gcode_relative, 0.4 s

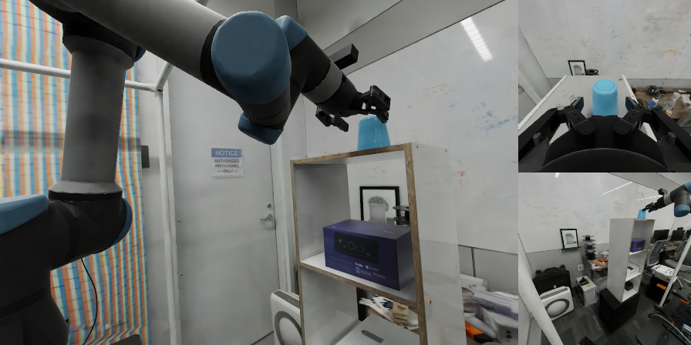R 639 -193 368, 93 4 -38, 4 -100 0, 85. Camera 142 -458 254, 57 82 3, 82 -57 -7

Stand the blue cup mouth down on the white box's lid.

G91 G1 X17.0 Y0.3 Z-5.6 A0.0 B0.0 C0.0 S84.6
